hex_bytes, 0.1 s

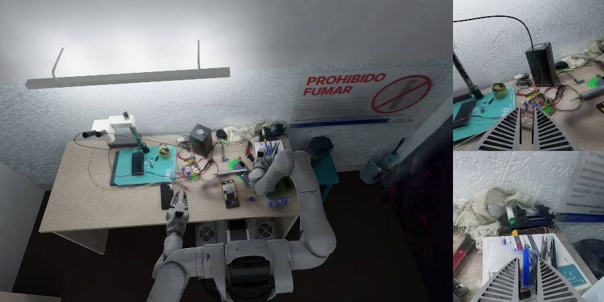R 210 1315 814, 29 52 81, 96 -21 -21, 25. L -251 1183 502, -4 37 93, 96 28 -7, 18. Camera 1367, -2 85 53, 100 2 0

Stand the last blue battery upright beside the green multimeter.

7E57FA814800800800CCE800800800800800800D96
